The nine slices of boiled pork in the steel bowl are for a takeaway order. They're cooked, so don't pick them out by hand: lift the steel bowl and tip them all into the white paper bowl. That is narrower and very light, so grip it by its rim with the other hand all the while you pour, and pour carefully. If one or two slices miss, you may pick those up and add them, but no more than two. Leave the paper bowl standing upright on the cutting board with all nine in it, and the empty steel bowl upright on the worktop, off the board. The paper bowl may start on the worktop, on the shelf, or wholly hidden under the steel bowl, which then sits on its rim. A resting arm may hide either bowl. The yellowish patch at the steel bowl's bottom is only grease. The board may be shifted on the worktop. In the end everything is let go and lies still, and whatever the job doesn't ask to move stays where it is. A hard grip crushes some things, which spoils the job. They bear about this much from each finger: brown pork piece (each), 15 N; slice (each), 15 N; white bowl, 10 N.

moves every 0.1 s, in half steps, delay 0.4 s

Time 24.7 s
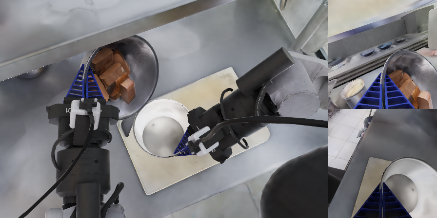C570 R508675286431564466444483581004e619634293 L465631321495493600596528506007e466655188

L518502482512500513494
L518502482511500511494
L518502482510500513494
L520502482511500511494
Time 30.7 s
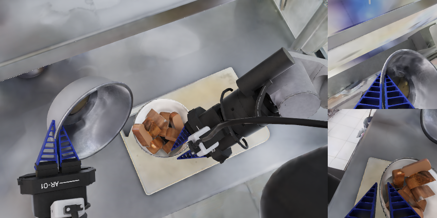C570 R508675286430563466444482581022e620633294 L456626291497463593589541519007e471642160

R499482502 L473560482476498473494
R497480501 L477556482478498474494
R497478501 L479556483478498474494
R500476500 L478554485478496474494
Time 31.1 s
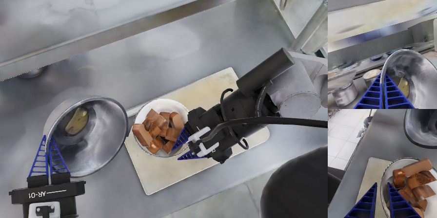C570 R508674285431563466444483581023e620631295 L448639288490480597596524515007e470636155

R500474500 L480552485476496475494
R500474500 L483550484476498473494
R502474501 L485548485478498474494
R504474500 L486546486478498476494
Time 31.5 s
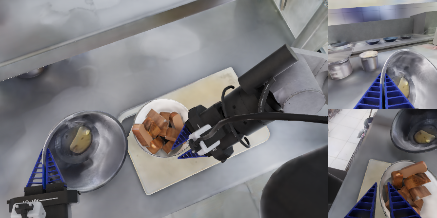C570 R508671285431563466444483581023e620630296 L443652285486499599599506514007e468632152

R506472500 L486544486476498475494
R509472499 L488540487476496475494
R511474500 L489536489478496476494
R507484499 L494516498488500487494
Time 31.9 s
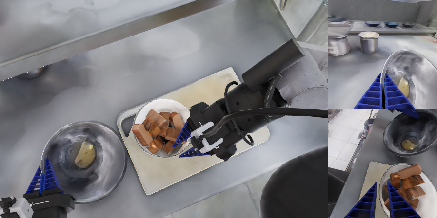C570 R509666285431563466444483581023e621628297 L440663282486519597598488517007e464628151

R507486499 L493514497487500488494
R510484497 L492524493482498482494
R507488499 L493514497486498486494
R507492499 L494512500492498493494
